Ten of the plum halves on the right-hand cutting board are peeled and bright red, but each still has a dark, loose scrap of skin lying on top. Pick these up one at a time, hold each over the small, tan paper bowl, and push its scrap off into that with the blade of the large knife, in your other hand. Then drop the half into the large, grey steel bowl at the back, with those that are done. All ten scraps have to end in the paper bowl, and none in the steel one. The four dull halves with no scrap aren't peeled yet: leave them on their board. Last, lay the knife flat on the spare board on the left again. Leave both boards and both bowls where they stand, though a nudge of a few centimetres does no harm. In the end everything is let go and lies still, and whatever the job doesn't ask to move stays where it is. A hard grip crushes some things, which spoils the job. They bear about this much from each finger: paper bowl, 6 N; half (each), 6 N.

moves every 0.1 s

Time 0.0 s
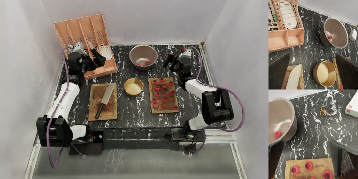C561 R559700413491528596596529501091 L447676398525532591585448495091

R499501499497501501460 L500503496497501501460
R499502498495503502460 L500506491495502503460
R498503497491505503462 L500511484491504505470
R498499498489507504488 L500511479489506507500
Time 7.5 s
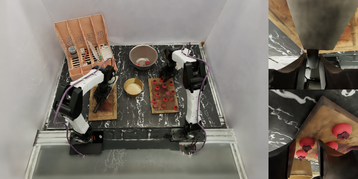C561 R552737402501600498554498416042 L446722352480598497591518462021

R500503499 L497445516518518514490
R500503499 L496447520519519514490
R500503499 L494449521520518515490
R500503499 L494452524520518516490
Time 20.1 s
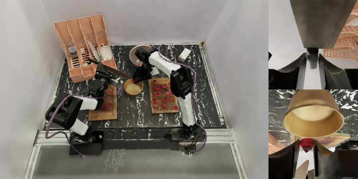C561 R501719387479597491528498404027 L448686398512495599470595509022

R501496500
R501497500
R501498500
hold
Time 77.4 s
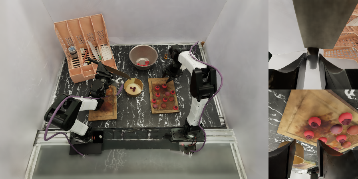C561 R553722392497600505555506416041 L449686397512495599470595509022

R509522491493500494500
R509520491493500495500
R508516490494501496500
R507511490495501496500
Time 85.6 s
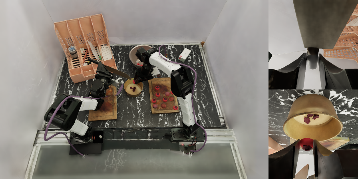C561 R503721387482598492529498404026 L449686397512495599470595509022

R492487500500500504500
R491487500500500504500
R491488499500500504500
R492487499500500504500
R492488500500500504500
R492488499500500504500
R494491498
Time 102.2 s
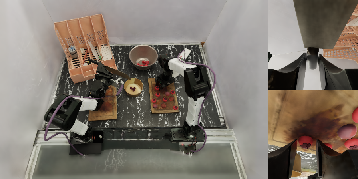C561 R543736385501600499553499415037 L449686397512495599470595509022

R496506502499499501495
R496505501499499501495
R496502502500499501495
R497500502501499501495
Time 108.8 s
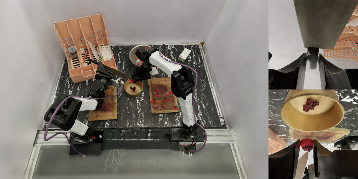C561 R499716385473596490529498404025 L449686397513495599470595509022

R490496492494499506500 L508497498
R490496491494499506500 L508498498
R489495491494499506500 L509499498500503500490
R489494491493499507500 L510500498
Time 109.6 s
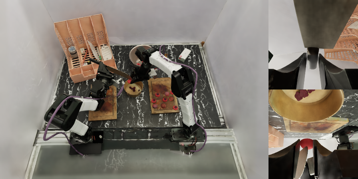C561 R495714382464592483531494405025 L451685396514493599471595511022

R492497494496499504500 L507501499
R500503500500500498500 L503502499499501501490
R507509505503500493500 L501502500499500501490
R508510506504500492500 L500502500
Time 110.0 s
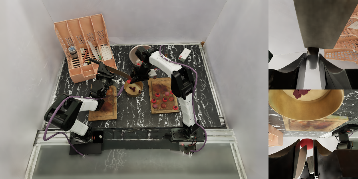C561 R495714382464591483531494405025 L451685396515493599471595511022

R511511508505501490500 L499502501
R511511509505501490500 L499502501499499501490
R511511509505501490500 L498502501
R511510508505501491500 L496501501
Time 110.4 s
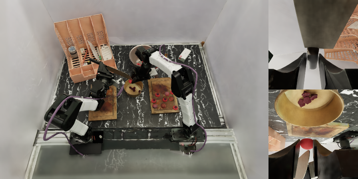C561 R497715384470594487530497405025 L451685396514493599471595511022

R511510508505501491500 L495501501499498501490
R510509508505501491500 L494500501
R510509508504501491500 L495500501498498502490
R509508506503500493500 L496500501
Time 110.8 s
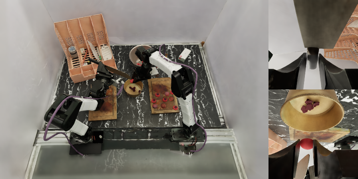C561 R499717386474596491529499404025 L450685396513494599471595510022

R506506504502500495500 L497500500
R503505502501500497500 L498499500
R502504501
R502504501
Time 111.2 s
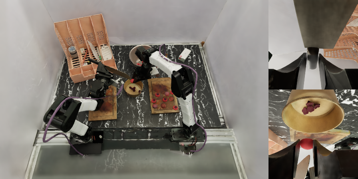C561 R500717386476597492529499404025 L449685396513495599470595509022

R502504501
R502504501
R502504501
R502504501 L500498501
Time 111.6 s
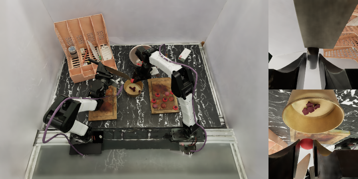C561 R500717386476597492529499404025 L449686396513496599469595508022

R502504501 L500497501
R501503500 L500497501
R500503500 L501497501
R500502499 L501497501
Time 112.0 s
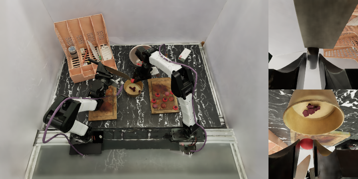C561 R501718386477597492529499404025 L449686396513496599469595508022

L501497501
L501498500
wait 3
R510495505502499500500
R520491511504499500500
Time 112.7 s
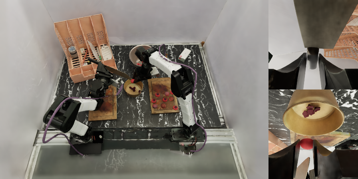C561 R501718387478597492529499404025 L449685396513495599469595508022

R523481521512499500500
R524471529519498499500
R515462531525496500500
R506456532529495501500
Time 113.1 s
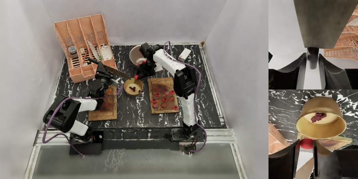C561 R507714393480598503529509405025 L449685396513495599469595508022

R503456537530495501500
R504458542531495501500
R510464547529496500500
R515464553528496501500
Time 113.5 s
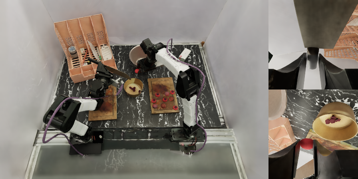C561 R508708402480595522533528410025 L449685396513495599469595508022

R519464553525497502500
R523467553523497502500
R524472551520497502500
R524479548517496501500
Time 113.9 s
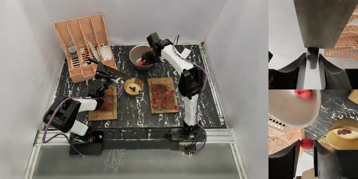C561 R516703415479591536532542415025 L449685396512495599469595509022

R523488549515496501500
R520499549513496500500
R517508545510496500500
R510505533508495501500
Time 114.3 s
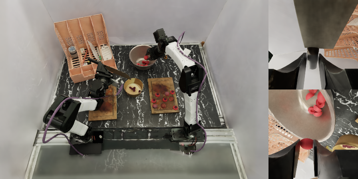C561 R524705427481589542533546418025 L449685396512495599469595509022

R504503528509495502500
R499501524509495503500
R497502523509495503500
R498506522507496503500
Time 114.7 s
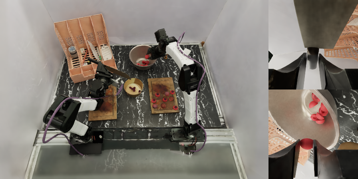C561 R525708431480587544534548420025 L449685396512495599469595509022

R499506520507497502500
R499503519507497502500
R499500518507497502500
R499500517507497502500
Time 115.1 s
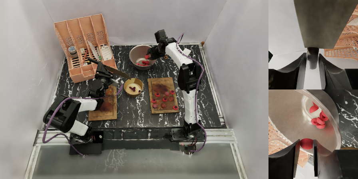C561 R525711433480587545535549420025 L449685396512495599469595509022

R500501517506497502500
R500499516506497503500
R499496514506498502517
R499492512506499502517
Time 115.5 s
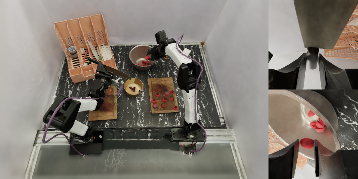C561 R526714435480587544535549420035 L449685396512495599469595509022

R498490511506499502513
R497490510506498502500
R497490510506498502500
R498491509506498502500
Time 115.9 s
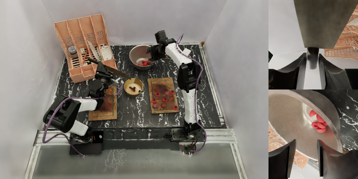C561 R525713436479586546535551421041 L449685396512495599469595509022

R499492508505499502500
R500494505503499501500
R501497501
R500498499
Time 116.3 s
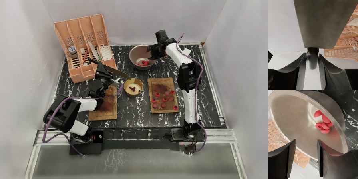C561 R525712438478584549535554423041 L449685396512495599469595509022

R500498499
R500499499
hold
R500498499
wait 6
R500500498
hold
hold
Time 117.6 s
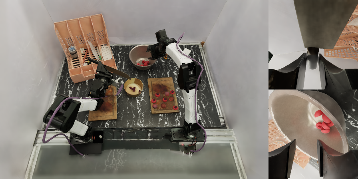C561 R525712438477584549535554423041 L449685396512495599469595509022

hold
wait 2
R501491492499500500500
R503482485498500499500
R509476474496499498500
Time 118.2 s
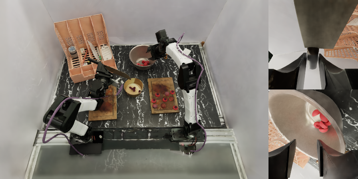C561 R526711436478586547536552422041 L449685396512495599469595509022

R513469465495499497500
R516468462495498497500
R521480457493498496500
R527495453490498495500
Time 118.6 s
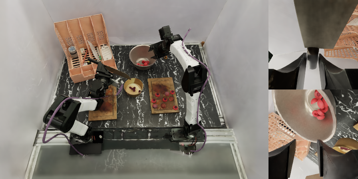C561 R529699427479586546537550422041 L449685396512495599469595509022

R529506454488498494500
R531510454488498494500
R530510455489497494500
R528510456490497495500
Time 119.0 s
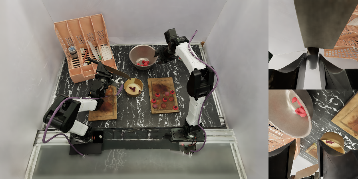C561 R538699415483591537541541418041 L449685396512495599469595509022

R529510458491497495500
R530512458491497495500
R529514460490497496500
R529517459490497495500
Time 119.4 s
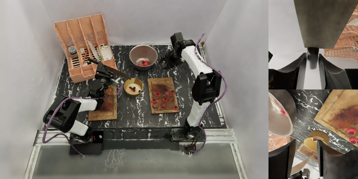C561 R547700404486594531543534416041 L449685396512495599469595509022

R529519459489496495500
R528520457489496495500
R529522458488496495500
R529525458488496495500
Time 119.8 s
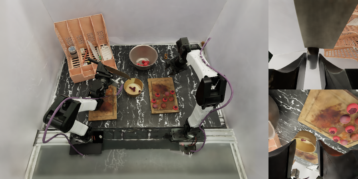C561 R555704394489597524546526415041 L449685396512495599469595509022

R527526459488496495500
R526532460487496494500
R524535462487495494500
R523536465487496493500
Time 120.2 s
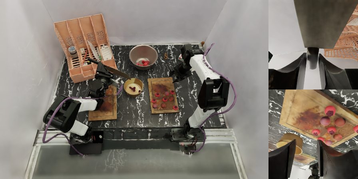C561 R562711384492599513549516414041 L449685396512495599469595509022

R518528474490497494500
R515527482492497494500
R512526488493497494500
R511529489493497494500
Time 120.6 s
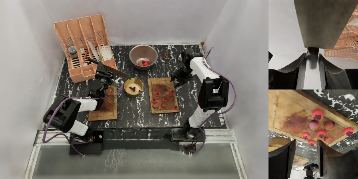C561 R565716380495600508552509415041 L449685396512495599469595509022

R511530490493498494500
R511531491492498494500
R510530491492499494500
R509527491493499495500
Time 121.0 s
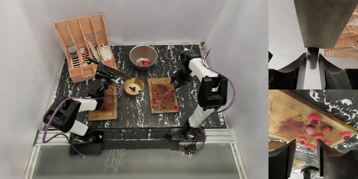C561 R566720379497600505554506416041 L449685396512495599469595509022

R509526490493499495500
R509525490493499495500
R508523491493499495500
R507520490493500496500
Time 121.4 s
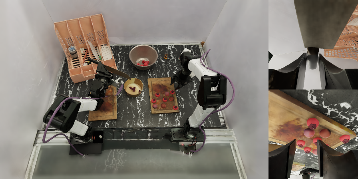C561 R566723379498600504555504416041 L449685396512495599469595509022

R505516489493501497500
R505515489494501497500
R505515489494501497500
R505515489494501497500
R505514489494501497500
R505514490494501497500
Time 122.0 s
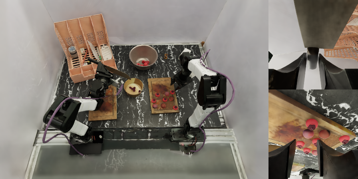C561 R567724378499600503555503416041 L449685396512495599469595509022

R504513491494501498500
R503509495496501498500
R502505497
hold
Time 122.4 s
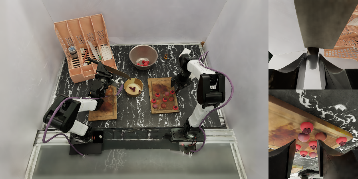C561 R567727376501600498555498416041 L449685396512495599469595509022

hold
hold
hold
hold
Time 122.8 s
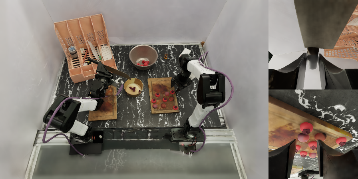C561 R568727376501600498554498416041 L449685396512495599469595509022

hold
hold
R500507504501500501500
R500516508502499501500
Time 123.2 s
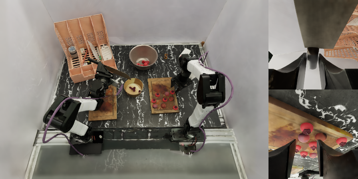C561 R568728377501600499554499416041 L449685396512495599469595509022

R500522507
R500524504
R500520503
R500516503
